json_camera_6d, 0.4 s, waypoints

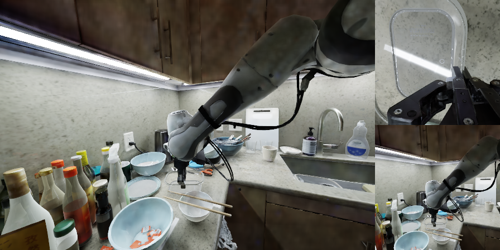R -20 277 590, 6 95 31, -5 31 -95, 5. Camera 571, -5 -99 -15
{"arm": {"position": [-0.020, 0.277, 0.590], "rotation": [0.997, -0.039, -0.066, -0.051, 0.310, -0.949], "gripper": 0.005}}

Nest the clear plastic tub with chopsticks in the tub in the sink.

{"arm": {"position": [-0.017, 0.237, 0.589], "rotation": [0.997, -0.039, -0.066, -0.051, 0.302, -0.952], "gripper": 0.000}}
